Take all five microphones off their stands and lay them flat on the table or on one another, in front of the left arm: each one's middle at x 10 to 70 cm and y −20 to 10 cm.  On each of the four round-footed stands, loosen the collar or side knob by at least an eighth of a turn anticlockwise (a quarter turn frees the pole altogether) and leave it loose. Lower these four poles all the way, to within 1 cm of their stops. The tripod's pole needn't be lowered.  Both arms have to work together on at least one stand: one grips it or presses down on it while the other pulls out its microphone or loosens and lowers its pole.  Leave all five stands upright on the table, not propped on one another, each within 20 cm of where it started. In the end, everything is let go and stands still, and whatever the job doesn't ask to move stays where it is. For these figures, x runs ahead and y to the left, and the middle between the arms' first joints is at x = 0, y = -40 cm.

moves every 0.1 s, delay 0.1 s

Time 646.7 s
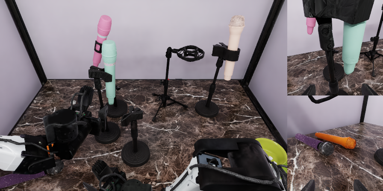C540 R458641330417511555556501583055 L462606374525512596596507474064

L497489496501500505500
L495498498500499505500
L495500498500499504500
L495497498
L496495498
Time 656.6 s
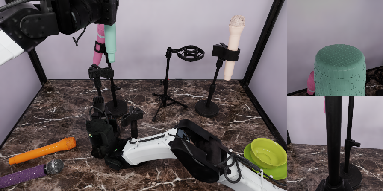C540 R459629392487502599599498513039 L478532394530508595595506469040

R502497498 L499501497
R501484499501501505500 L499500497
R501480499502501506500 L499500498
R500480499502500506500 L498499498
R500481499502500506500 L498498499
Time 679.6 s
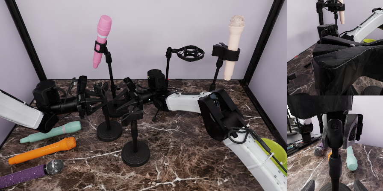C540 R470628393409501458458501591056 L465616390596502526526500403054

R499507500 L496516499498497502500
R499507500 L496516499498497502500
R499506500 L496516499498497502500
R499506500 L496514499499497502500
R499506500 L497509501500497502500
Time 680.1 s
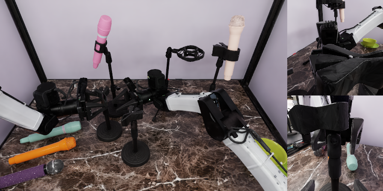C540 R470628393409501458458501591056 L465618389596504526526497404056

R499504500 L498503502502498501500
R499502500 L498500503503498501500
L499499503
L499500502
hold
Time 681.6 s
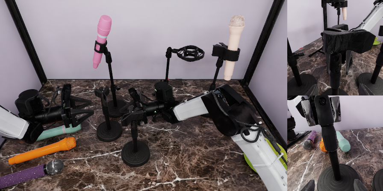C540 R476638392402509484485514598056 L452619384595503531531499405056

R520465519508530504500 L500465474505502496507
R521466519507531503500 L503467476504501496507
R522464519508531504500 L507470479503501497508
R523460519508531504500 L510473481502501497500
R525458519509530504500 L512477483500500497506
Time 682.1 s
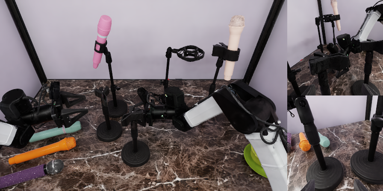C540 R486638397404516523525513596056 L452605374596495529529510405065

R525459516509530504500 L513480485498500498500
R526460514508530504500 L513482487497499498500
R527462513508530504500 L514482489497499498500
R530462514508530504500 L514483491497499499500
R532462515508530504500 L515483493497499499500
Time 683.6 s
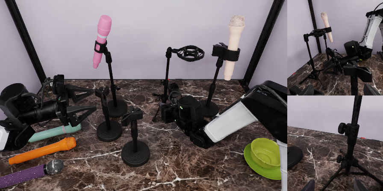C540 R523633407469522593595501531056 L463592365596491526527512404069

R549478507504530502500 L500497499
R551481506503530501500
R553482506503531501500
R554482506503531501500
R556480508504532501500
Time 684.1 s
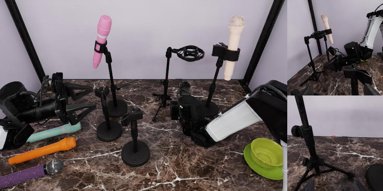C540 R538633408501523597600498499056 L463591365596490526527512404069

R557478510505532501500
R542476509506525502500
R537477507506522502500
R532481505505519501500
R531483505505518501500
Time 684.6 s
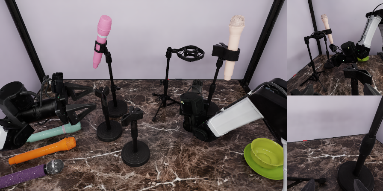C540 R553632411530521593595496470056 L463591365596490526527512404069

R529484505505517501500
R525486505504515501500
R520489504503512501500
R518490504503511500500
R516492503503510500500
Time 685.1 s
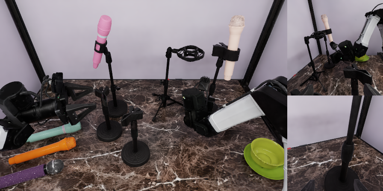C540 R562629412544519588589497455056 L463591365596490526527512404069

R515493504503509500500
R515493504502509500500
R513493504502508500500
R510492503502506500500
R507493503502505500500
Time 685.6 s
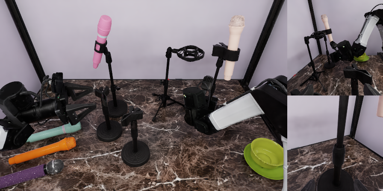C540 R566629413550518585586496449056 L463591365596490526527512404069

R505494502502504500500
R505494502502504500500
R505493502502503501500
R504493502502503501500
R503495501
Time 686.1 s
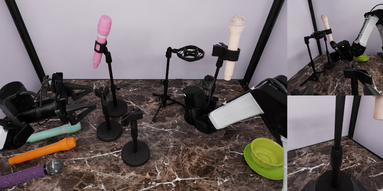C540 R567628413552517583585497447056 L463591365596490526527512404069

R501496501
R500498500
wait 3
R502500506500499500500
R504501512500498500500
R509503520
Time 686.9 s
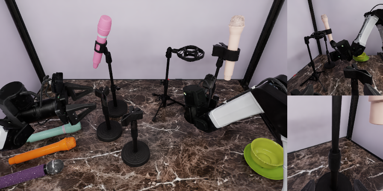C540 R568628413554516583584498446056 L463591365596490526527512404069

R510506525500497500500
R506507521500496500500
R503506519500495500500
R500503517500495500500
R499501517501495500500
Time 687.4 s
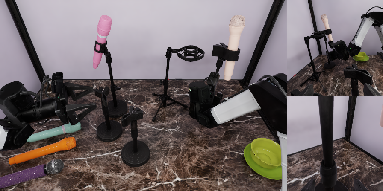C540 R574629419556517581583497444056 L463591365596490526527512404069

R499502515501496500500
R499503512500496500500
R499503512500496500500
R499502512500496500500
R499502511500496500500
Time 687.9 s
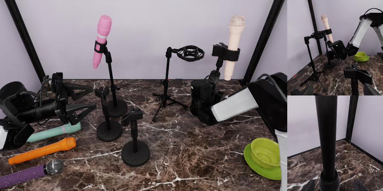C540 R576630423555517582583498444056 L463591365596490526527512404069

R499503509500496499500
R498503508500497499500
R496502507501497500500
R495501506501497500500
R495500505501496500500
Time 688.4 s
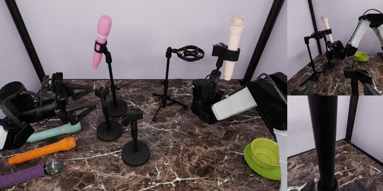C540 R577631425556517581583497444056 L463591365596490526527512404069

R495500504501496500500
R495500504501496500500
R496501504
R498502502
R499502501
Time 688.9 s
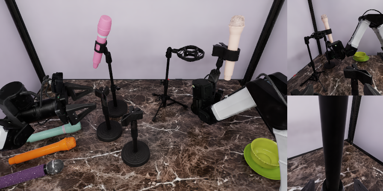C540 R576631426553516583584498446056 L463591365596490526527512404069

hold
hold
hold
R501501499
R501501499
R501501499
R501501499
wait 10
R501501499499501500460
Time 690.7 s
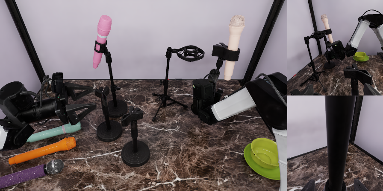C540 R576630426553516583585498447056 L463591365596490526527512404069

R500501499499501500460
R500500499500501500460
R500499500500500500476
R500499500500500500476
R500499500500500500476
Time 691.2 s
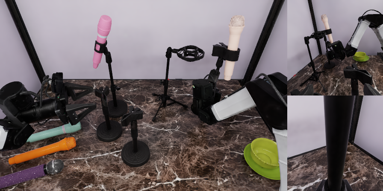C540 R576631426553517583585498447025 L463591365596490526527512404069

R500490501503501501490
R500480502505501502490
R499468502509501504490
R498456502512500505490
R495450498514496506490
R492445493515492506490
R487444484516485507490
R482443479518480507490
R477442475519476507490
R473441474520474507490
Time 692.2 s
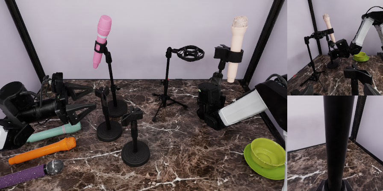C540 R576631418542520589591496458025 L463591365596490526527512404069

R468441472521471507490
R465441471521470508490
R463440471522469508490
R462440471522469508490
R461440471522469508490
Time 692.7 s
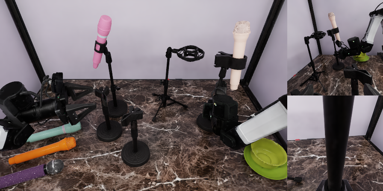C540 R571630405517521596599496484025 L463591365596490526527512404069

R461439470522469509490
R460439469522469509490
R460439468522469509490
R466439479522476509490
R466439478522476509490
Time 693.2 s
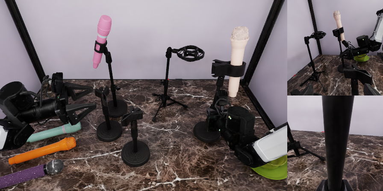C540 R562630390484522596599498517024 L463591365596490526527512404069

R464439476522474509490
R463440469522472509490
R461440466522470509490
R459441465521469509490
R458442465521468509490
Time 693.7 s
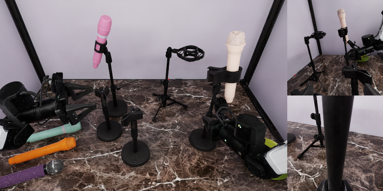C540 R555630381463522590592500538024 L463591365596490526527512404069

R458442465521468510490
R458443464521468510490
R458444463521468510490
R458445462521468510490
R458445462521468510490
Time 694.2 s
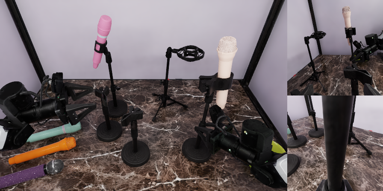C540 R545630368437522574576502564024 L463591365596490526527512404069

R459445462521468510490
R459447462521468510490
R459448461521468511490
R458449462520467512490 L507498496498498502500
R458449462520467512490 L513495493496496503500
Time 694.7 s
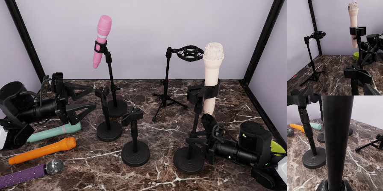C540 R533630354415522549551503586024 L463591365596490526527512404069

R457450464519467512490 L519486485495495504500
R456449465519467513490 L520475483498493504500
R455451465518467514490 L518469483500492503500
R455452467517468514490 L517472485499492504500
R457453468517469515490 L517479488497492505500
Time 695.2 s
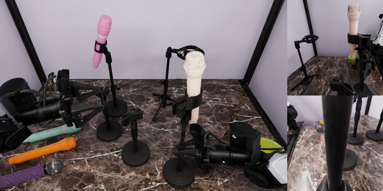C540 R521630342405522520522504598024 L472582354597493525525509404069

R459453469516470515490 L519481490497492506500
R465454474516474515490 L520481490498492506500
R470454479516478516490 L520481491499492506500
R477457485516483516490 L520482491500493505500
R481460490515486516490 L521484493501493505500
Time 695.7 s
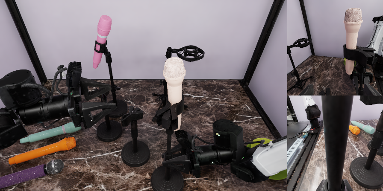C540 R512630335402521499500505600024 L482574346596498526527507404069

R485468493513489515490 L522488494501494505500
R488477494511491512490 L524490495501495506500
R490487493507493509490 L523490495501495505500
R493495493503494505490 L521489494502495505500
R494495493502494504490 L513492497502495503500
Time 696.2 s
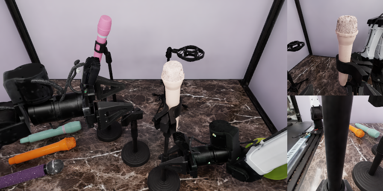C540 R510631335402518496496501600024 L493570341596503527527507404069

R496496493501495502532 L511493498503496503500
R496497493500495502532 L511493499503496503500
R497498493500495501530 L513491497503497502500
R496497493500495502500 L512490495503498501500
R496496493500495502500 L508491497503498501500
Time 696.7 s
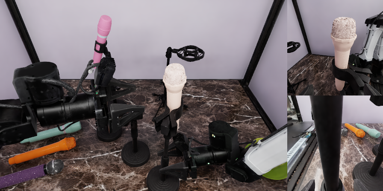C540 R510631334402518495496502600055 L498570338596506528527508404069

R496495493501495502500 L506491498503498501500
R496494493501495503500 L505490497503499500500
R496494493501495503500 L506490496503499500500
R496494494501496503500 L506491496503499500500
R497493496502497503500 L505491498503499500500
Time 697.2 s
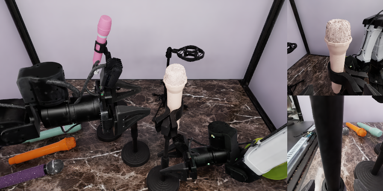C540 R510632334402519494494503600055 L501569336596507527527508404069

R497492498502498503500 L502491500503499500500
R498493500 L500492502503498500500
R499495501 L499491502504498500500
R500498501 L499491502504498499500
L499492501503499499500
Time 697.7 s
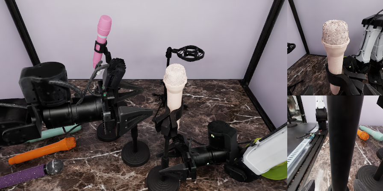C540 R509630333402516491491501600055 L502569336596508527527509404069

L499492501
L499494500
L500496500
hold
hold
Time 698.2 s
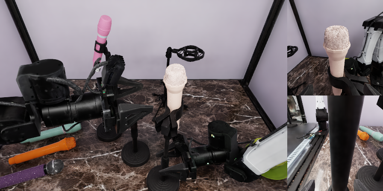C540 R509630333402516491491501600055 L502567336596506528528511405069

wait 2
L507499502
L515497505500500498500
L526498509
L533500511
L535498512
L533494511500500496500
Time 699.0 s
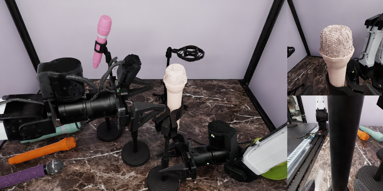C540 R509630333402516491491501600055 L510569338596508528527511404069

R501500501 L527491509500500495500
R503500502 L522490507500500495500
R503500503 L515491505500500496500
R503499503 L510492503500500496500
R503499503 L505493502500500496500
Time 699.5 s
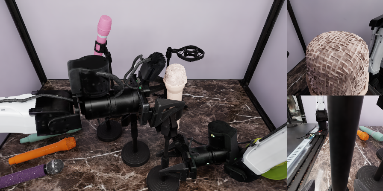C540 R509630333402516491492501600055 L520569342596508528527511404069

R503499501 L502493501500500496500
R502498500500499500460 L501494500500500497460
R501498500501499500460 L501493500500500497460
R501498500501499500460 L501494500500500497460
R501498499501499500476 L501494500500500497466
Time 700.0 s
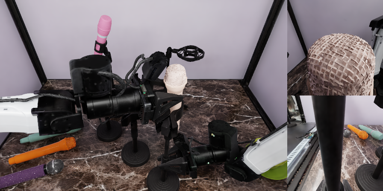C540 R510630333402517492492502600024 L520569342596508528527511404034

R501498499501499500476 L501494500500500497466
R501498499501499501476 L501494500500500497466
R501503499498499499490 L499483499501500494490
R502509498496500497490 L497473498502500492490
R503513498494501495490 L495461496503500490490
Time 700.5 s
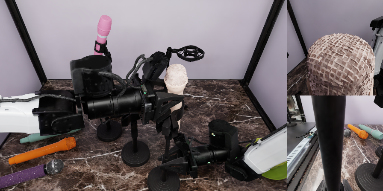C540 R510630333402517492492502600024 L520569342596507528527511404034

R504517497492501494490 L493450495503501489490
R504517497492501494490 L491438493503501489490
R504517498492501494490 L489427492503501488490
R504517498492502494490 L489428491505501487490
R504518499492503493490 L486418491505500486490
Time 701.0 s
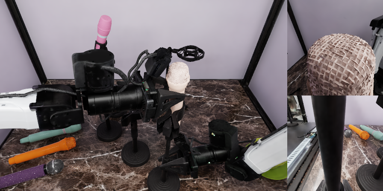C540 R510630333402517490490501599024 L521566341595512528527509404034

R504518500492503493490 L486426492506500486490
R504517500492503493490 L486430493506500485490
R504517500492503494490 L485425491506500486490
R504517499492503494490 L485421490505501488490
R503516499492502494490 L485422490506501488490
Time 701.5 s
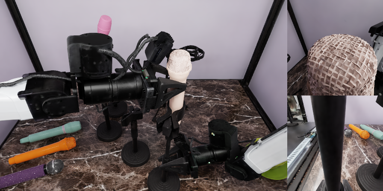C540 R510630333402517490490502600024 L521559341595513529528508404034

R504516498493502494490 L484423490506501489490
R504516497493501494490 L488459492503501496490
R503514497494501495490 L493479494501501504490
R503513497495501496490 L498494495499500509490
R503513497495501496490 L502504497498500512490
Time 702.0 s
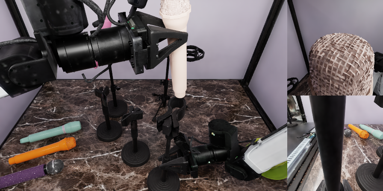C540 R510630333402517491491503600024 L517529338596495528529509405034

R502509498497500497490 L502508498498500512490
R501505498498500499490 L502510499498500512490
R500502498500500500490 L501512500498500511490
R499499498501499501490 L501513500499500509490
R499498499502499501490 L500516500499500509490
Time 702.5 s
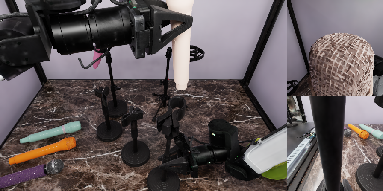C540 R510630333402517491491503600024 L518525337596498528528508404034

R499496499502499502490 L501516500499500508490
R499497499502499502532 L500515500500500507490
R499497499502499502532 L500514500500500506490
R498496499503499502530 L499514500500500506490
R496487501508499505500 L499514500500500506490
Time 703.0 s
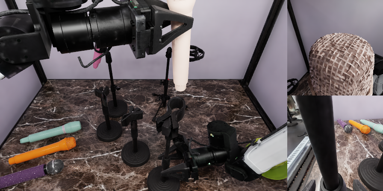C540 R511634333403521490492509599054 L518525337596500528528508404034

R495480503511499508500 L499513500500500506490
R495479503511499508500 L499510500500500505490
R495479504511499508500 L499507500500500503490
R495480503510499508500 L499503500
R496482503509499507500
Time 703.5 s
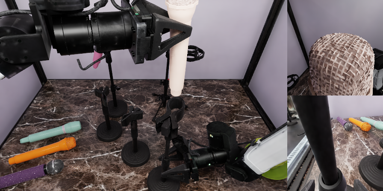C540 R511634333403521491493509599055 L518529337596505528527510404034

R497484503507499506500
R498489502504499504500
R498494501
R498498500
L499498500
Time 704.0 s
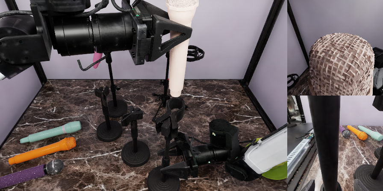C540 R510629334402516492492500600055 L518529337596506528527510404034

R500503498 L499497500
R501503498 L499497500
R501504498 L498496500
R501504499 L498496500
R500504499 L498496499
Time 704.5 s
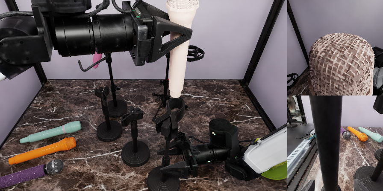C540 R510629334402515491491500600055 L518530337596506528527510404034

R500504499 L498496500
R500504500 L498496500
R501504500 L498495500
R501504500 L498495499
R500503500 L499496499
R500503499 L499497499
R500502500 L500498500
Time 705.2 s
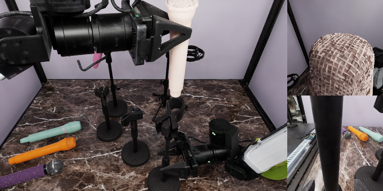C540 R510629333402516491491501600055 L518529337596505528527510404034

hold
hold
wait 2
L487499498499501502490
L474497496499502503490
L459497496498502505490
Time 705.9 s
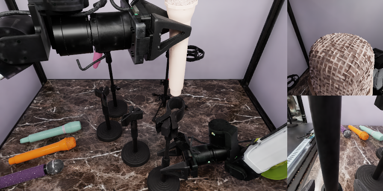C540 R510630333402516491491501600055 L516528336596505528527510404034

L450499496498503506490
L449504498497503508490
L457521504496504512490
L467538508494504517490
L474552514493504520490
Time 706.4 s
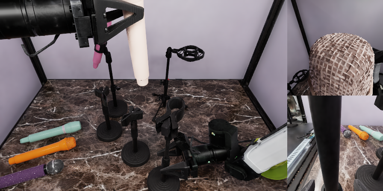C540 R510630333402516491491501600055 L495522338596505529528510404034

L486549510493505519490
L486548509494505518490
L482545508494505517490
L475547512494503518490
L480538508495503515490
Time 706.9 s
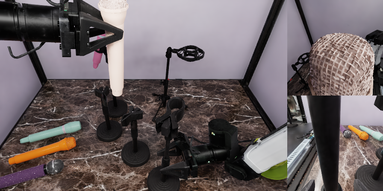C540 R510630333402516491491501600055 L488534344594521528527509404034

R509501498499499499500 L480538506495504514490
R517501497498498499500 L480541507494504515490
R525501495497496498500 L475548513493503517490
R523500493499497499500 L481540509494503514490
R526495492498498499500 L481541507493504514490
